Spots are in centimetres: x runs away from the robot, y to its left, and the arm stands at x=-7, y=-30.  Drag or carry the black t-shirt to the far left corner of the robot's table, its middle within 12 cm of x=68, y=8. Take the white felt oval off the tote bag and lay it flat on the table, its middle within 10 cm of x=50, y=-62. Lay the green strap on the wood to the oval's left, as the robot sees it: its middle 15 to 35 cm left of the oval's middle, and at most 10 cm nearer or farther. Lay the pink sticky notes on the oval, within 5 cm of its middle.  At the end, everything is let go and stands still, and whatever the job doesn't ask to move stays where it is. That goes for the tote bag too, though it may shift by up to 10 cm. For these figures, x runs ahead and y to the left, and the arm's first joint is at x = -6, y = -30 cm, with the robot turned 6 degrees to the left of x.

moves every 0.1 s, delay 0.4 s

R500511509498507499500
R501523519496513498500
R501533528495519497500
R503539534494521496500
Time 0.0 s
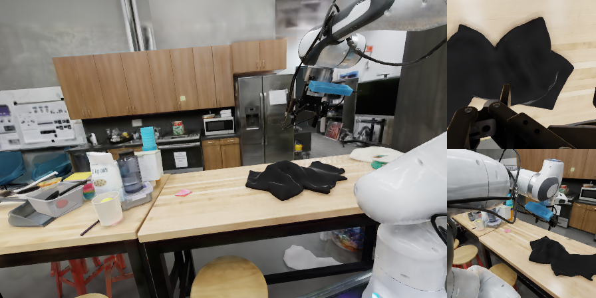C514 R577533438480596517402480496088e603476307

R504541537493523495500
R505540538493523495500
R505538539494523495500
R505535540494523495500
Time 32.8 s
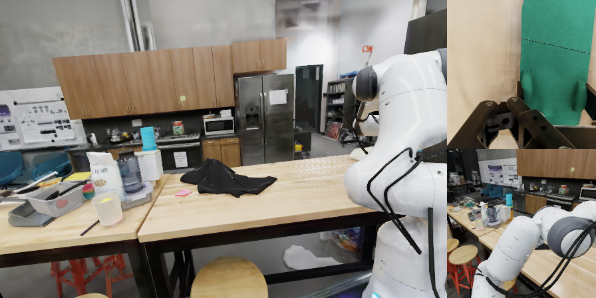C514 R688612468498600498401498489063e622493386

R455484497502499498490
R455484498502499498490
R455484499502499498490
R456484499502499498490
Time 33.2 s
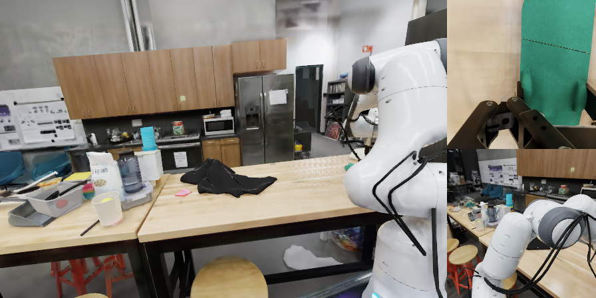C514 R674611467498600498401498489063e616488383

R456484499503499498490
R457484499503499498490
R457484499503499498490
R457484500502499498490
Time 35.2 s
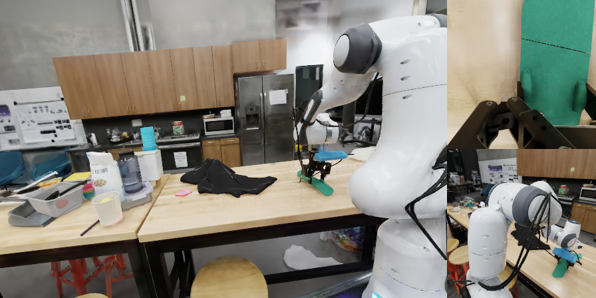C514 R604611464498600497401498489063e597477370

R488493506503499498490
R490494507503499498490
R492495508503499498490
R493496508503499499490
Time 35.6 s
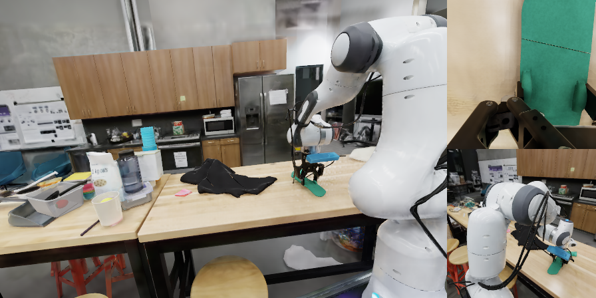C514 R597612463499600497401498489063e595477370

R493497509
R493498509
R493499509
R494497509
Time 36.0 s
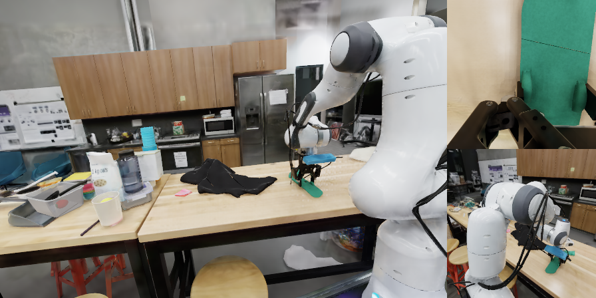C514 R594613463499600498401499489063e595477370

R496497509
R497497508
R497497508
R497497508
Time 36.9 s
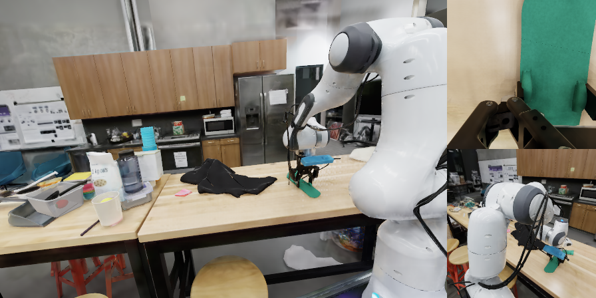C514 R591614463499600499401499489063e594477370

R503497504
R503498502
hold
hold
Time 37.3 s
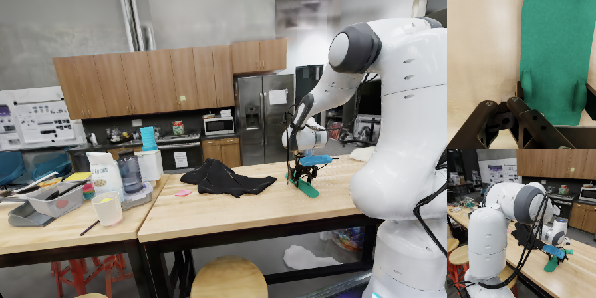C514 R591613464500600500401500488063e594477370

hold
hold
hold
R500498499499500500525
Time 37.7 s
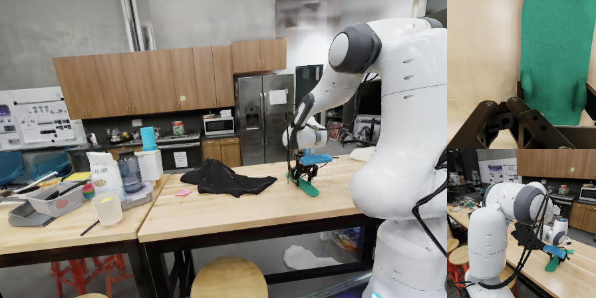C514 R592613465500600501401500489063e594477370

R500497499499500500525
R503483499500503499525
R506469499501507499518
R512457499502510499509
R516449498503511499500
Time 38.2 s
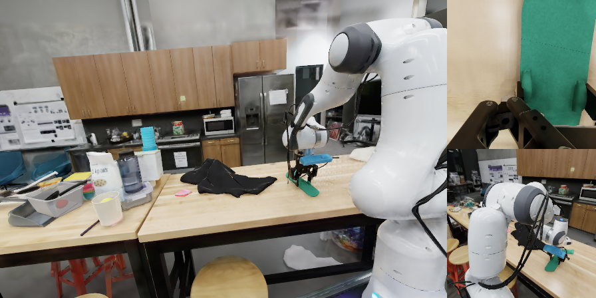C514 R592613465500600501401500489075e594477370

R527454497503513499500
R535462496503513499500
R543475497503513499500
R547486497503513500500
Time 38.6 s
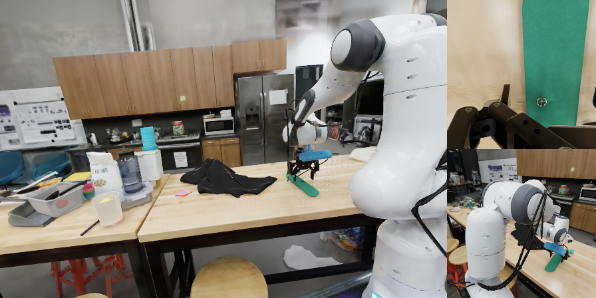C514 R594605467501600503400501496088e595475366

R547493498503512500500
R547496500503512500500
R546496503504512500500
R545496506505512500500
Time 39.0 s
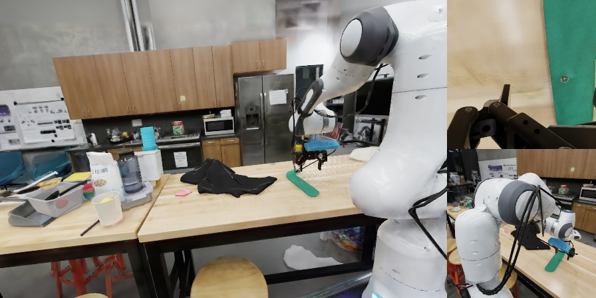C514 R605595468502600506400502509088e596473361

R545496508505512499500
R545498509505511499500
R546499510505511500500
R547500511505511500500
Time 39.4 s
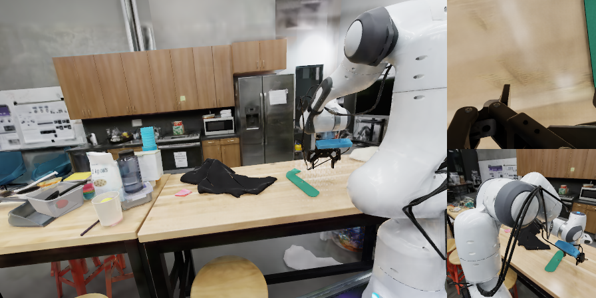C514 R620594468504600508402502521088e599473360

R548500511505512500500
R547500512505512500500
R546500513506512500500
R545500513506512501500
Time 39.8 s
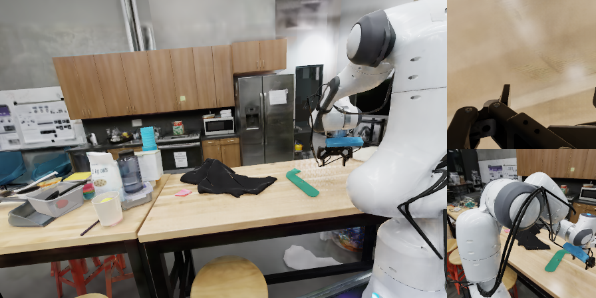C514 R635593469506599510405502531088e601474361

R545500513506513501500
R546500513506513500500
R547500513506512500500
R547500513506512500500
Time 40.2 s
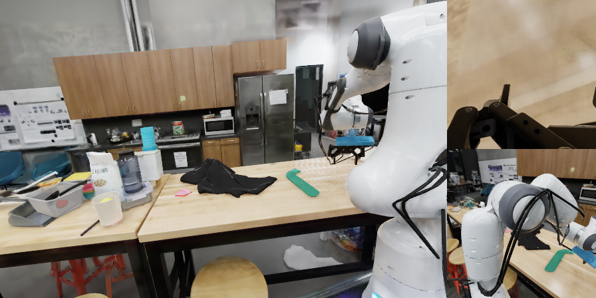C514 R649592471508599513409502542088e604475364

R548500513506512500500
R549499513506512500500
R549499513506512500500
R549499514506512500500
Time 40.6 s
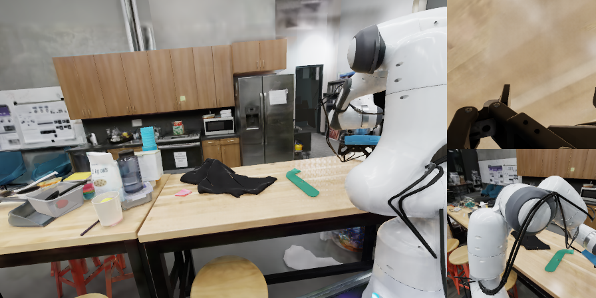C514 R664592472510598515415501552088e607477368

R550499514506512500500
R550499514506512499500
R551499514506512499500
R551499514506513499500
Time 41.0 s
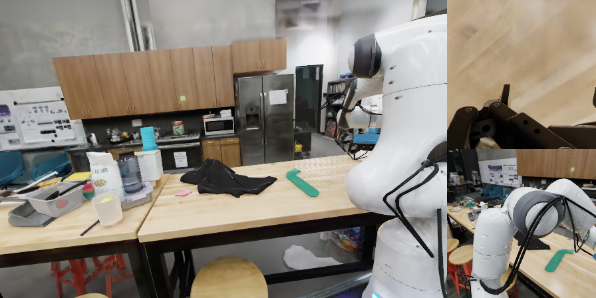C514 R678591474512598517421499561088e610480373

R551498515506513499500
R551498514505512499500
R551498514505512499500
R551498514505512500500
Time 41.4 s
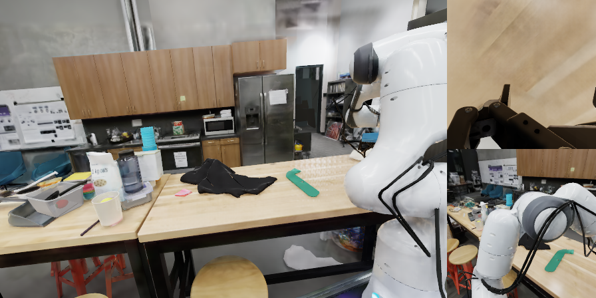C514 R692591476515597519429497570088e615483377

R551498513505512500500
R551498513505512500500
R550498513504512500500
R550497513504512501500
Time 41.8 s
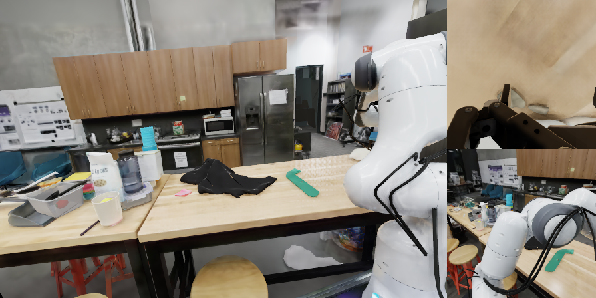C514 R707590478519596522437495578088e620488382

R547497513504511501500
R542497513504510500500
R536497512503508500500
R524497511502506500500
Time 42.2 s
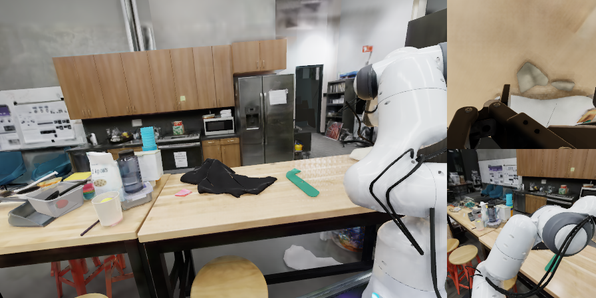C514 R724590480523595523448492585088e626495387

R519497510502505501500
R516496509503504501500
R516496508503504501500
R515496507502504501500
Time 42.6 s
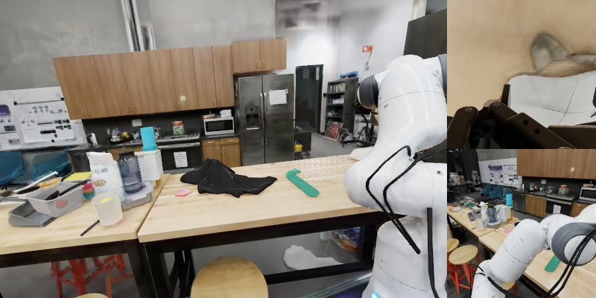C514 R733590481525594523454491588088e630500389

R513496506502503501500
R512496507502503500500
R511496507502503500500
R511496506502503501500
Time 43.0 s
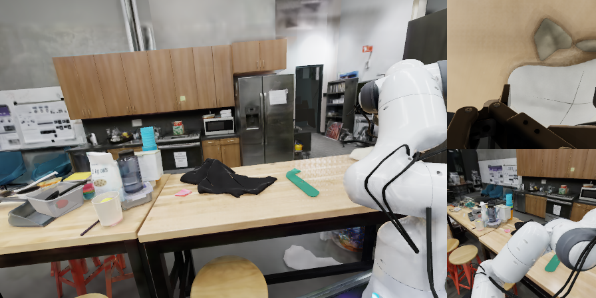C514 R737590482526594523457490590088e633504391

R508496505
R506496505
R504496505
R502496505
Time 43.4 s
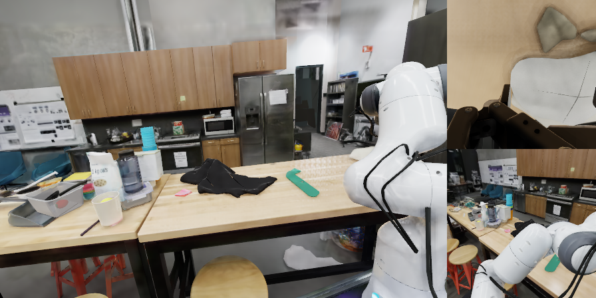C514 R740590483527594523459489591088e634506391

R500496505
R500496504
R500497503
R500498502
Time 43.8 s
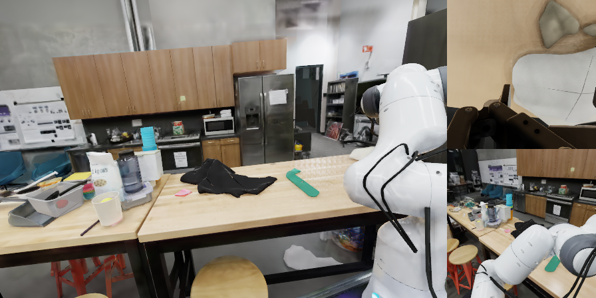C514 R742590483526594523460488591088e635507392

hold
hold
hold
hold
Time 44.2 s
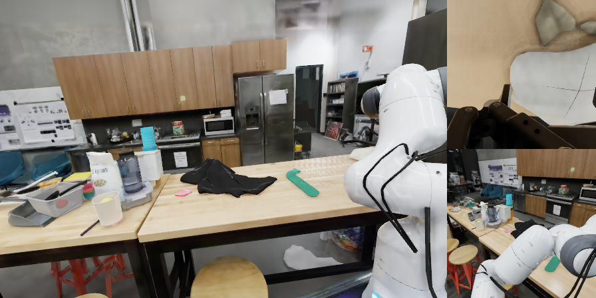C514 R742589483526593524461487591088e635508392

hold
hold
hold
hold
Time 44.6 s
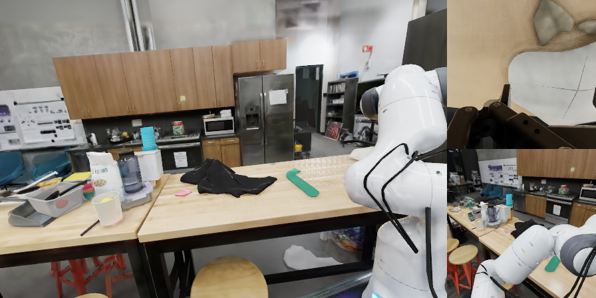C514 R742589484526593524461487591088e635508393

hold
R510509497500501501472
R519518495499502501472
R529526493499503502475
R533529494499504502485
R528524497500503502500
R522521501
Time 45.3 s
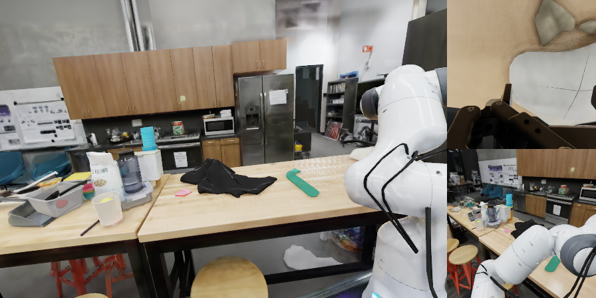C514 R743590483526594524462487591075e636510393

R516518503
R512516504
R509512504502501501500
R507510504
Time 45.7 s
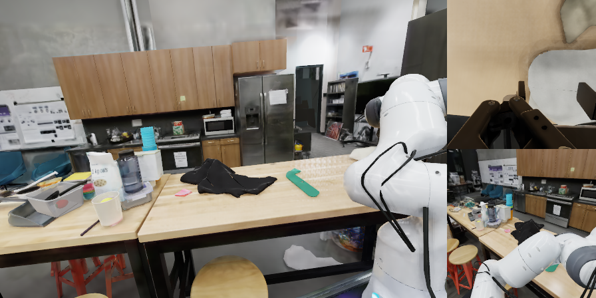C514 R750599480525595521465489593060e641517394

R506509504
R505509503
R504509503
R504509503
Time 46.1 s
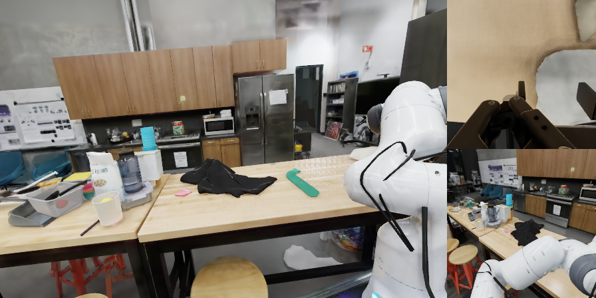C514 R753603480525595520465489593060e643521395

R504508503
R504505503
R505502504
R505500504
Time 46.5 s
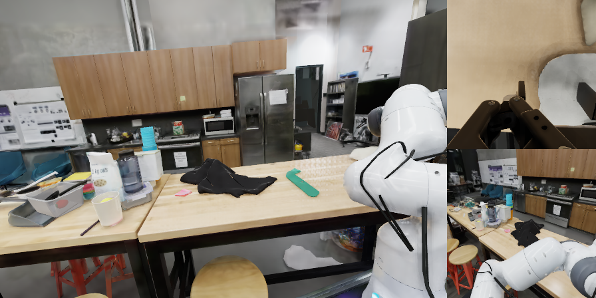C514 R753606480524595520466489593060e644523395

R505499504
R505499504
R505500504
R505500503
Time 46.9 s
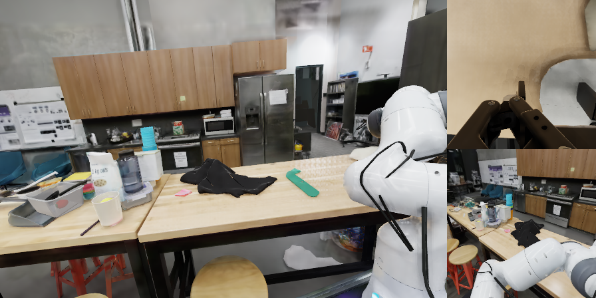C514 R753608480524595520466489593060e644524395

R505500502
R503500501
hold
hold
hold
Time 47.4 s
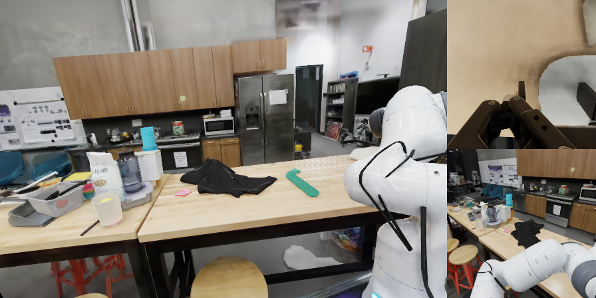C514 R754608481523595522466487593060e645524395

R499500500499500500460
R500500499499500500460
R500500499499500500460
R499501498499500500460
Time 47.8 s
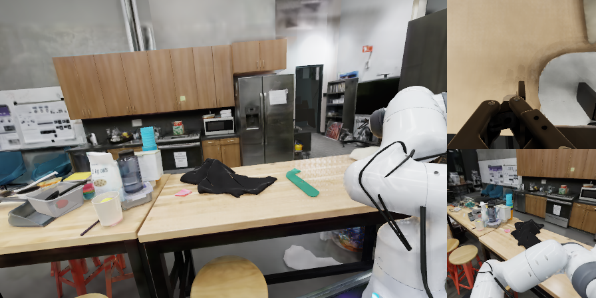C514 R754608481524594523466486593060e646525395

R499501498499500500463
R499501498499500500474
R499501499499500500484
R499500499499500500491
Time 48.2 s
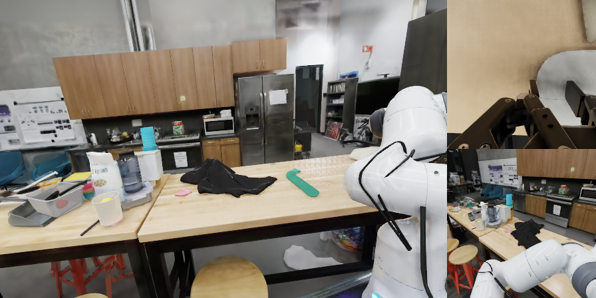C514 R754607481524594523466486593027e646525395

R499500499499500500491
R499500499499500500491
hold
hold
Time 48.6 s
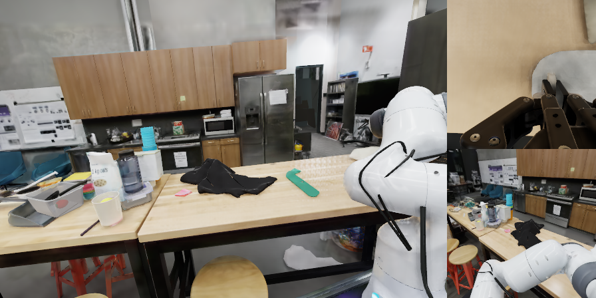C514 R754608481524594522466487593009e646525395

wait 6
R491488498499504502491
R483476497498507504491
R472468496497509506491
R464463495497509507491
R457468492497510507491
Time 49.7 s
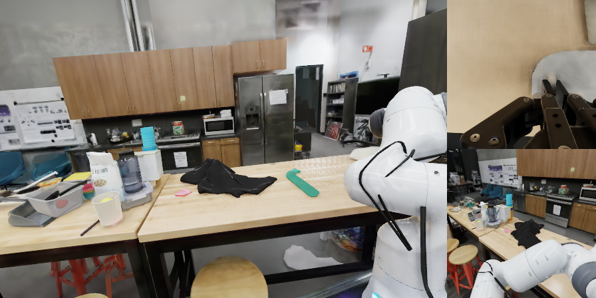C514 R753607481524595521467488594009e644524395

R452475489497510508491
R447485486497511508491
R445492485497510508491
R443497484497510508491
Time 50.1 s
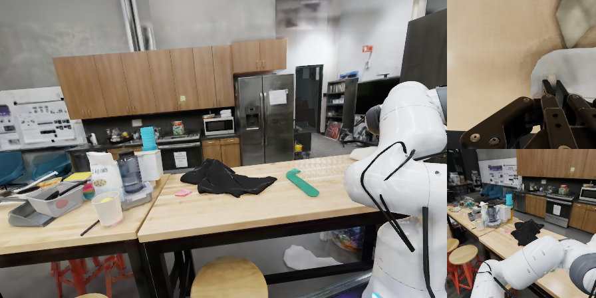C514 R747599482521596516475489596009e641519396

R442498483497510508491
R442498483497509507491
R442497483498509507491
R442497483498509507491
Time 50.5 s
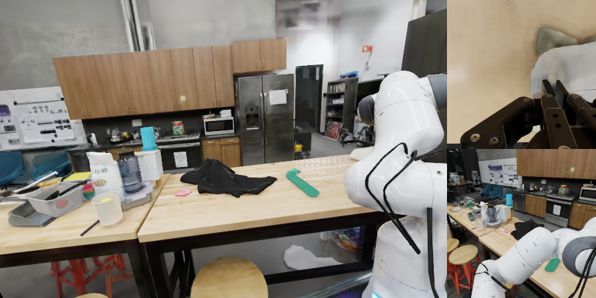C514 R732596480516598510488492599009e633510395

R441498483498509508491
R442498483498509508491
R442499484498509508491
R442500484497509507491
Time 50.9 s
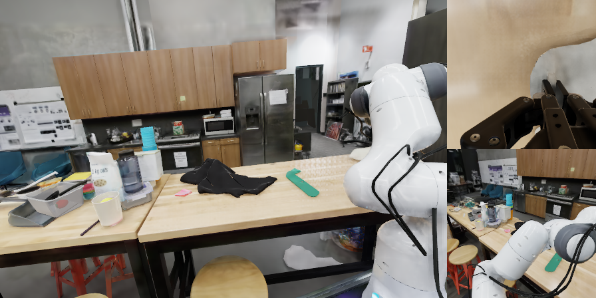C514 R719596479512599506496494600009e626503394

R442501485497509507491
R442502485498508506491
R443503486499506506491
R443504485500504504491
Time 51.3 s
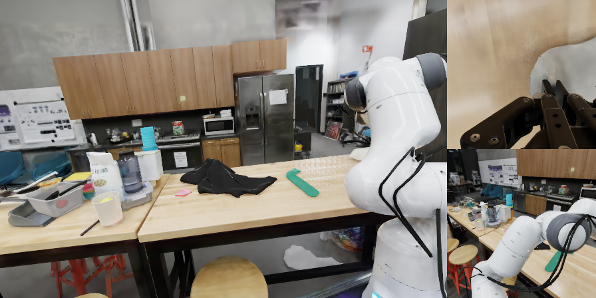C514 R705596476506600502507497600009e620497392

R444504485500502503491
R445505486
R446506488
R447508489503499500491
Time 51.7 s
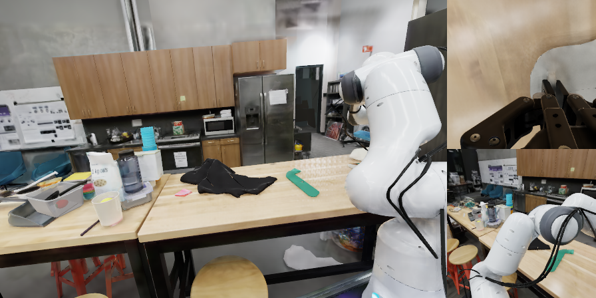C514 R690598474501600499514501599009e614493390

R447509489504499500491
R447509489504499500491
R447510489504499500491
R446510489503499500491
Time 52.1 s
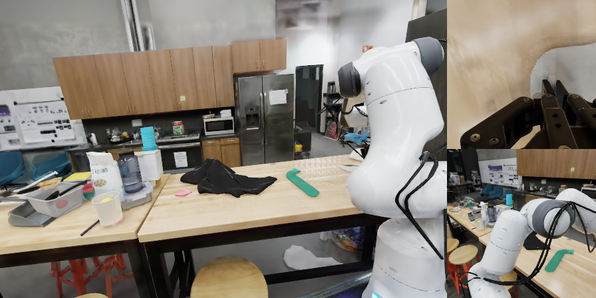C514 R674601472500600497515503599009e609488386

R446510490503499500491
R449509491504499500491
R454507492504499500491
R460505492504499500491
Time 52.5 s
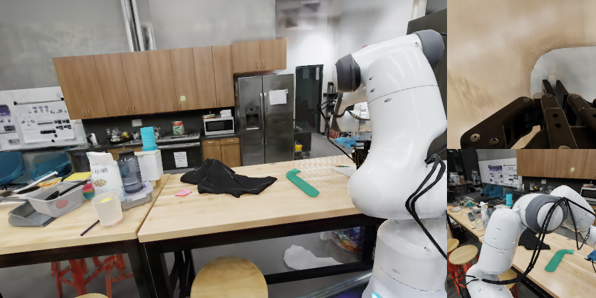C514 R663604470500600497515503599009e605485382

R471502493504499500491
R475501494504499500491
R478501495504499500491
R478501496503499501491
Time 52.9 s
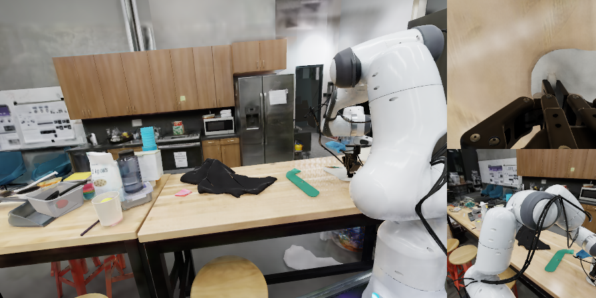C514 R650608468500600497515503599009e602482379

R479501497503499501491
R480501497503499500491
R481500498504499500491
R481500497504499500491
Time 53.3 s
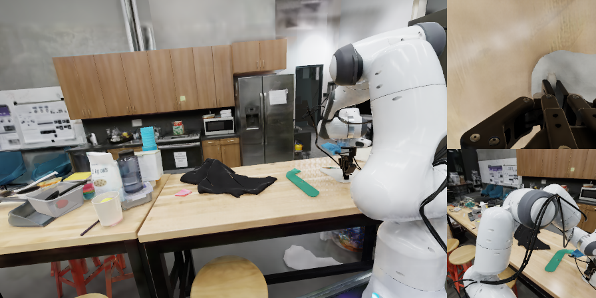C514 R646609467500600497515503599009e601481378

R481500497504499500491
R484499497503499500491
R486499498503499500491
R489498499503499501491
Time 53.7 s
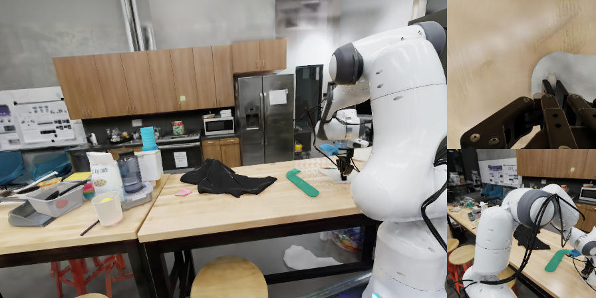C514 R643610467500600497516503599009e600481378

R490498499503499501491
R490498499503499501491
R490498499503499501491
R491498498503499501491
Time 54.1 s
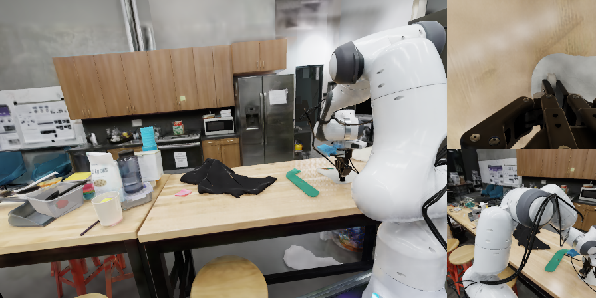C514 R641610466501600497516503599009e600481377

R494498498
R498499498
hold
hold
